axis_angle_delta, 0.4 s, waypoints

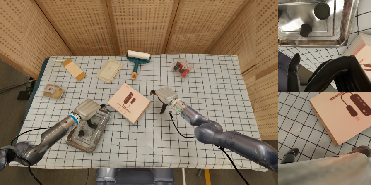R 469 -115 80, -24 40 -88, 92 39 -7, 106, tips -3 66 143, -4 161 140, -23 81 103, -33 82 79, -50 83 72. L 390 200 81, -26 -43 -87, 91 -40 -7, 103, tips 23 64 141, 30 156 143, 35 78 87, 45 82 70, 57 85 57. Camera 265 -19 748, 37 1 -93, 2 -100 0

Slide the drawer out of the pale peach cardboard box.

right position: 0.4 1.0 -0.9; rotation: -0.24 0.65 0.72 1.9
left position: 0.2 -0.7 -0.7; rotation: 0.07 0.67 -0.74 1.5
